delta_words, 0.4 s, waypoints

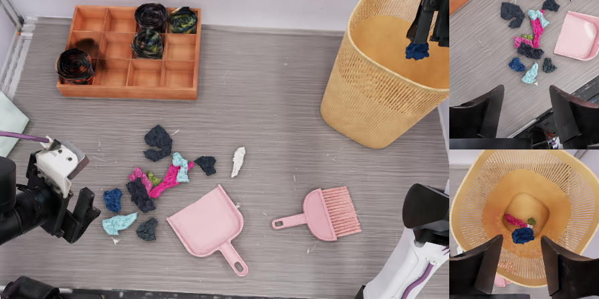R 367 524 458, 2 68 73, 100 1 -5, 60. L -243 659 194, 45 68 59, 80 0 -60, 70. Camera 863, 1 92 40, 100 -2 0

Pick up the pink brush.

R right 1 up 8 near 1 tipaway 2 open 3 L right 0 cw 1 open 1
